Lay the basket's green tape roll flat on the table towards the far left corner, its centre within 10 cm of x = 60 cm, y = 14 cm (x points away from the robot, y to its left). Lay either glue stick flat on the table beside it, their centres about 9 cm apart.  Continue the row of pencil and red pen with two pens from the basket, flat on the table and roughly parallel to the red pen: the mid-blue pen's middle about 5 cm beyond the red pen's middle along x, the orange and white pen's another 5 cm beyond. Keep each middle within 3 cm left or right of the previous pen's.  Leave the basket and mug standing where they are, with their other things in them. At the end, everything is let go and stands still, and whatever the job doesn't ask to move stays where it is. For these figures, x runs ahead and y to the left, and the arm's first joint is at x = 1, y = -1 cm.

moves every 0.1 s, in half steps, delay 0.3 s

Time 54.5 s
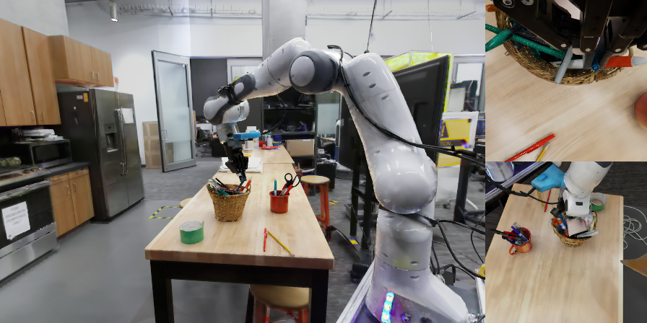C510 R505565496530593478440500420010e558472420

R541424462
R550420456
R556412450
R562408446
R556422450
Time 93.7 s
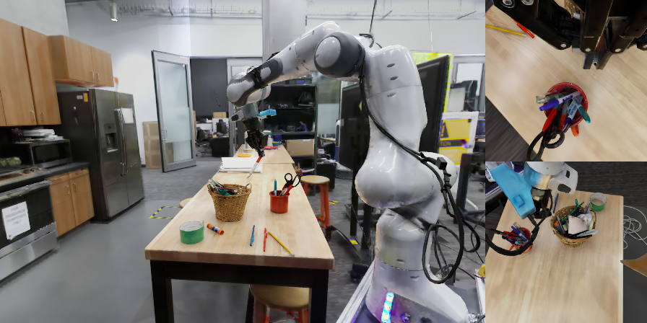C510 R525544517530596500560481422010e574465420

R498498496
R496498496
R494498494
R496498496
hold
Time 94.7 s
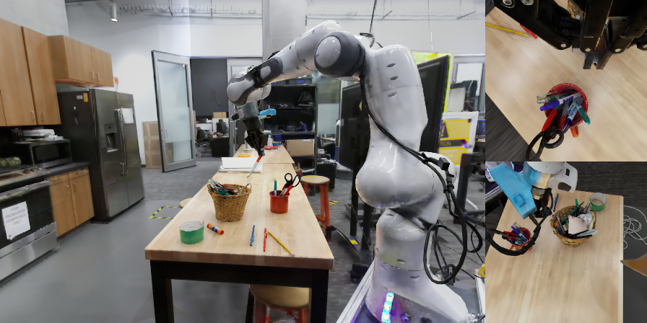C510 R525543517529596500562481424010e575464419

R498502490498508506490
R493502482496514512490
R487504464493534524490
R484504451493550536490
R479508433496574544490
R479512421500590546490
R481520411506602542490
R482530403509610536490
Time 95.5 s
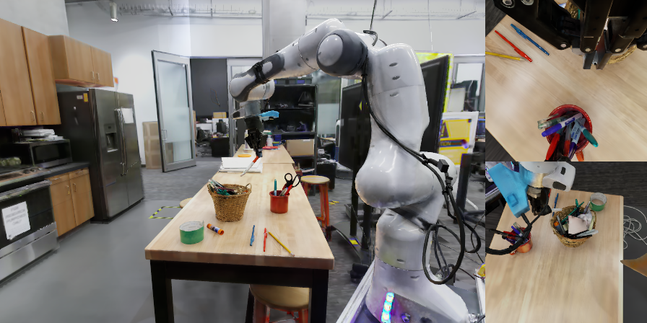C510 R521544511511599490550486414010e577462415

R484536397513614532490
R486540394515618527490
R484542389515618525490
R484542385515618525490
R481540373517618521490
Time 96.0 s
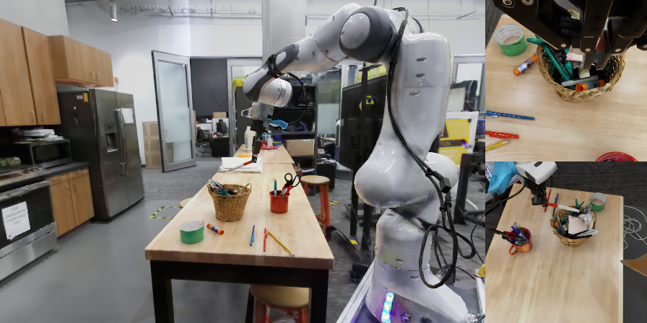C510 R514549498479598498488496401010e585457398

R481538369517612515490
R490526396512584510490
R490522396512578504490
R501514430512562500490
R491520410514574497490
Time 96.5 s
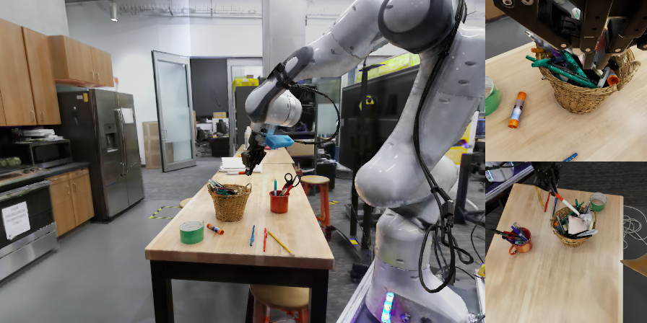C510 R508556479473594520433497426010e590455377

R482528389516588497490
R471536363518602497490
R475550367518600495490e451570362
R483562381518594491490e443570378
R495582428516572491490
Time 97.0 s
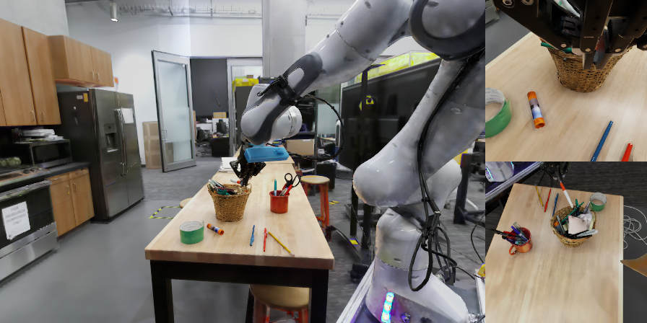C510 R502562458484593534406496467010e588460357

R499594470514552493490
R500608508508532496490
R497618526502518498490
R491618530498508500490
R485614525
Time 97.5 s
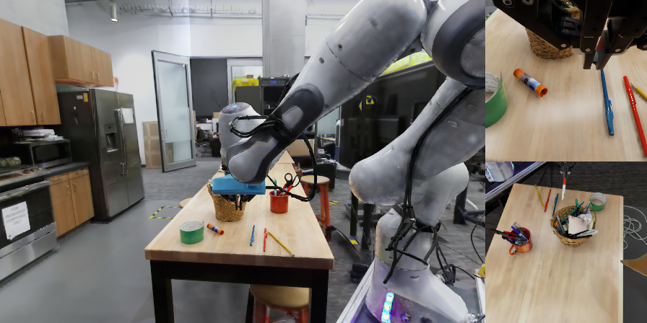C510 R501578442504589545400500509010e577469344

R479592517
R474574511
R470554503
R468542497
R464530491
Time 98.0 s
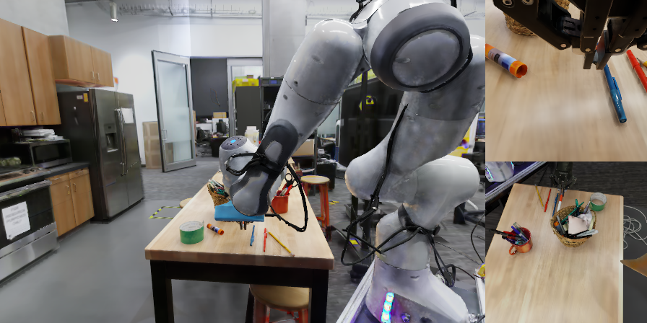C510 R504597450507589546401501513010e562470351

R462520487
R461512485
R461508485
R461504485
R461504485
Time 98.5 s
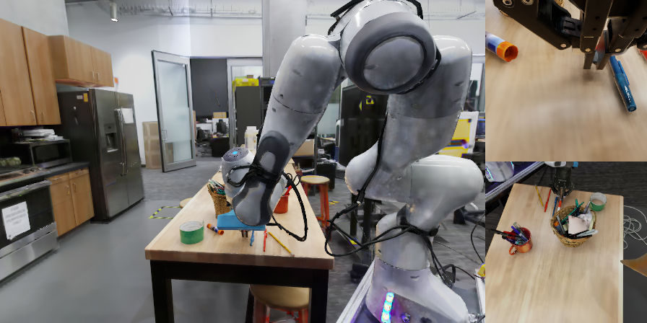C510 R505603451507589545401502513010e556471355

R462502487
R462500487
R462500487
R461500485
R467500487
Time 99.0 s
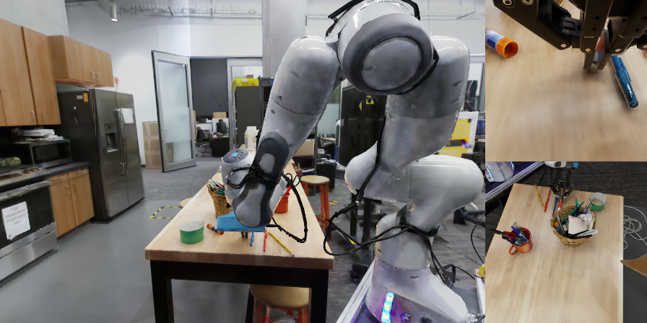C510 R505603451507589545401502513010e556472356

R480500491
R490500496
hold
hold
R504502500
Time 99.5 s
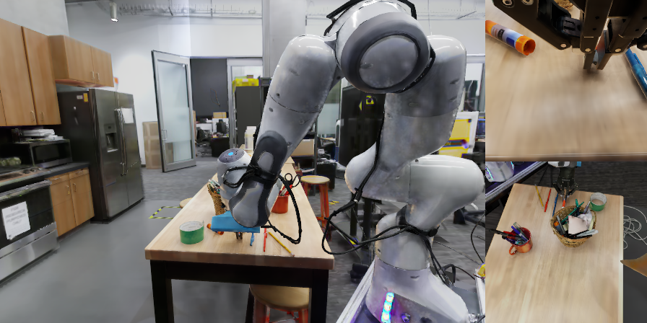C510 R500603449505589544401499512010e555471357

R504502498
R504502500
R504500500
R504500500
R504500502
R504500502
R504500502
R504500502
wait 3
R502500502502500500520
R502500502502500500520
R502498502502500500519
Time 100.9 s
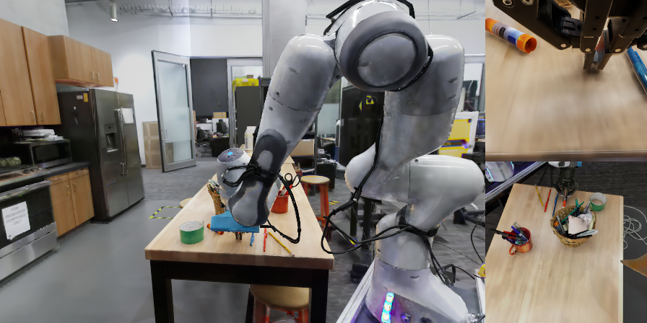C510 R500603449505590544401500512010e555471358

R500498500502500500510
hold
hold
hold
hold
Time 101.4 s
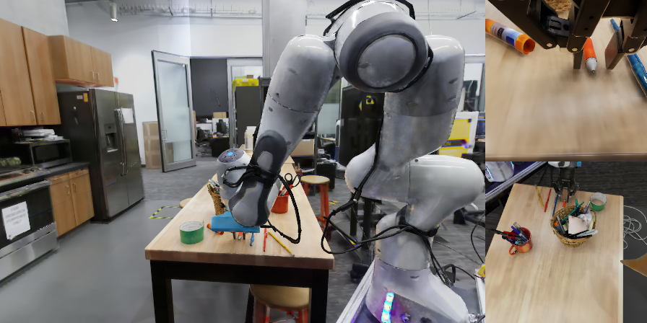C510 R501603450506589544401500512030e555471358

hold
hold
hold
R502490502
R502482500
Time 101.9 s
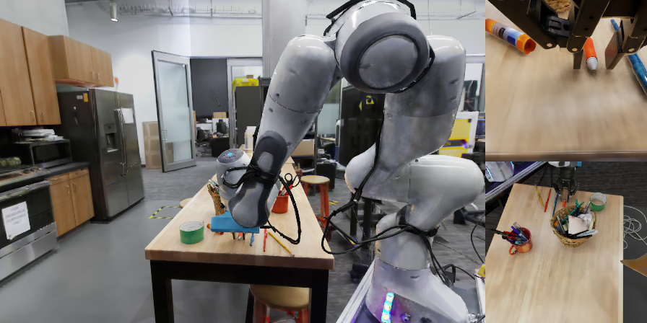C510 R500603449505589545401500512030e556471357

R504454498494500500521
R506430494490500500521
R508400488478498501538
R511382480466496501528
R513380475456494502523
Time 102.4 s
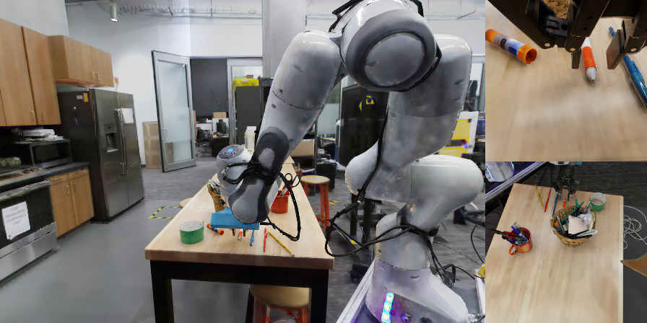C510 R500597450505589545401499514042e561469356

R511386472450492504513
R507416474456492504500
R503440478466492503500
R503474484478492501500
R503494486486494499500
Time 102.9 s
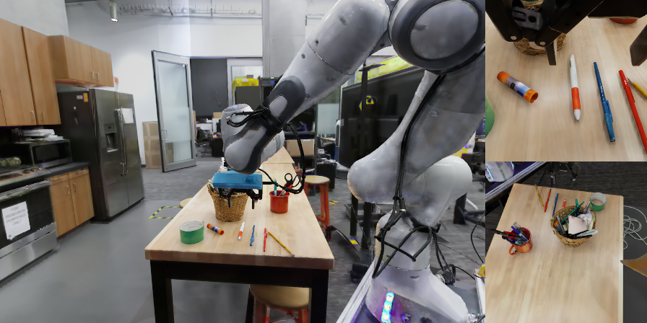C510 R503575449504595530401499516075e577463355

R504504490490494498500
R504508492492494496500
R504506496492494498500
R504506496492494498500
R504506498494496498500
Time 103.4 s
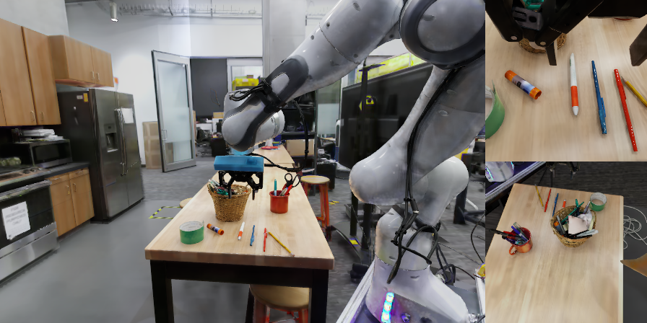C510 R503569447502598522401498515075e581461356

R502504502
R500502504
R498502504
R498502502
hold
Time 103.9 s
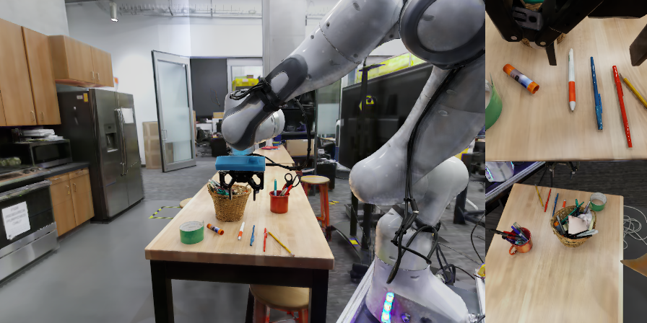C510 R503569446502598519401500512075e581461356

hold
hold
hold
hold
hold
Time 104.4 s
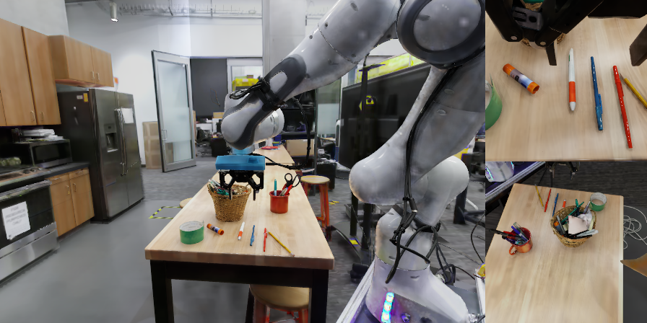C510 R503570446502598518401500512075e581461357

hold
hold
hold
hold
hold
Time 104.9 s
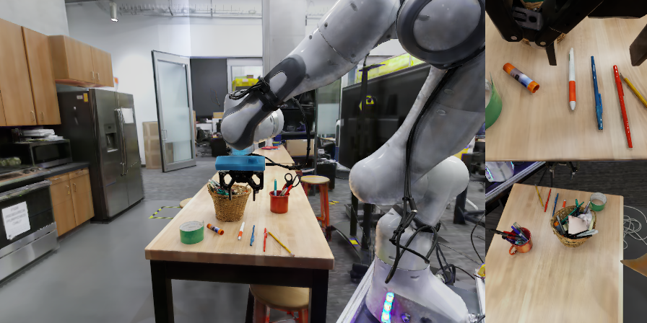C510 R503570446502598518401500512075e581461357

hold
hold
hold
hold
hold
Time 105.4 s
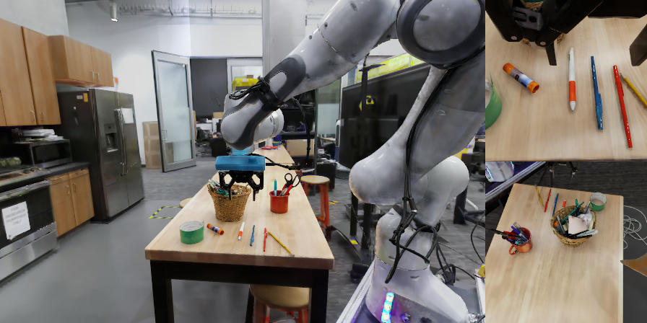C510 R503570446502598518401500512075e581461357

hold
hold
hold
hold
hold
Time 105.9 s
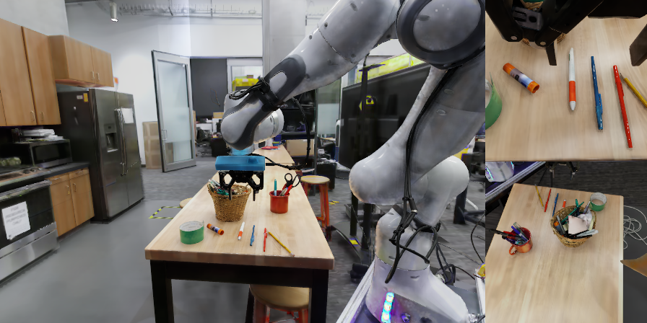C510 R503570446502598518401500512075e581461357

done
